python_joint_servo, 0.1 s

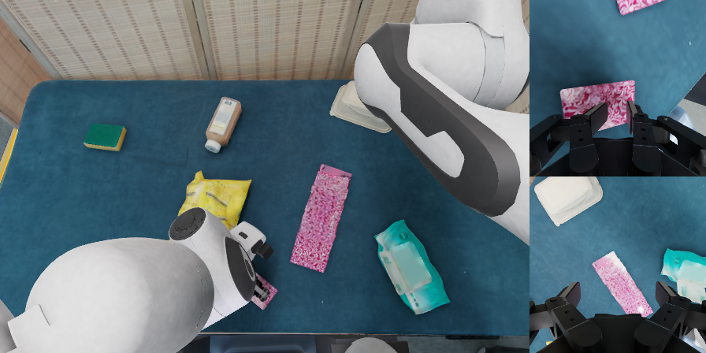R joints 6 -15 -9 -134 -3 119 8, 461 -277 304, 0 0 -100, -81 -59 0, 85. L joints -54 7 5 -162 -76 154 21, 181 -7 22, -28 -32 -91, -61 -67 42, 25. Camera 126 -38 882, 37 0 -93, -4 -100 -2
right.servo_j([0.103, -0.264, -0.155, -2.337, -0.048, 2.070, 0.141])
right.gripper.move(0.085)
left.servo_j([-0.948, 0.125, 0.083, -2.833, -1.319, 2.686, 0.362])
left.gripper.move(0.025)

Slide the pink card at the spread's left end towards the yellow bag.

left.servo_j([-0.904, 0.099, 0.137, -2.877, -1.161, 2.653, 0.428])
